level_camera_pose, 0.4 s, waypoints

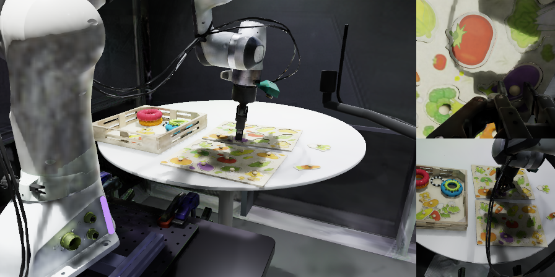R 102 352 1031, -8 100 -1, -11 -2 -99, 26. Camera 371, 0 33 94, 100 0 0
R525588508492600499489498401026

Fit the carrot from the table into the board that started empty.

R525583507492600499488498401027
